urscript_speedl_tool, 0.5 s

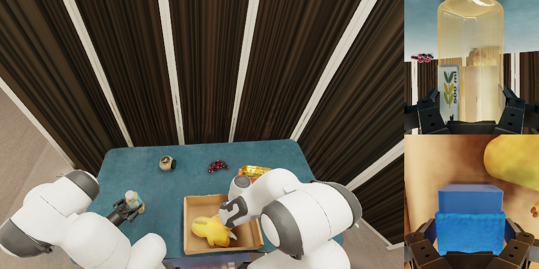R 162 1062 378, 0 100 -1, -100 0 -5, 75. L -368 1008 404, 54 25 80, -83 0 56, 57. Camera 1107, -1 75 66, 100 1 0

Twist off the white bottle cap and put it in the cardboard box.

speedl(in_tool([-0.002, 0.032, -0.222, 0.00, 0.00, -0.18]), a=5) # right
rq_move(51) # right
speedl(in_tool([-0.001, 0.000, 0.000, 0.00, 0.00, 0.00]), a=5) # left
rq_move(205) # left
